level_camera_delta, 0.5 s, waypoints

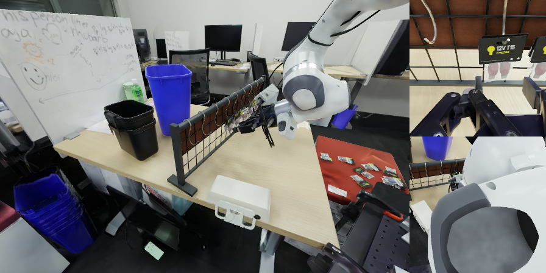R 134 330 580, -68 55 49, 58 0 81, 53. Camera 460, -1 54 84, 100 1 0

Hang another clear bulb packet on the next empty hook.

R643389508505487504505
